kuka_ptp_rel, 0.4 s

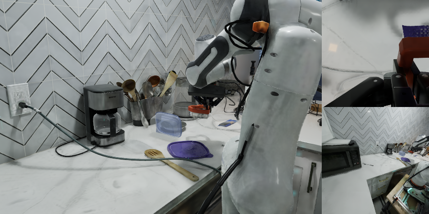R joints 21 -13 -82 -123 -36 141 45, 567 264 164, 42 4 -90, -10 99 0, 8. Camera -535 -57 483, 86 44 -26, 45 -89 0

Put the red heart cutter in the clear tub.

PTP_REL {A1 26.90, A2 -14.13, A3 -26.98, A4 16.52, A5 -12.08, A6 -6.93, A7 3.45}
GRIP(0.0)
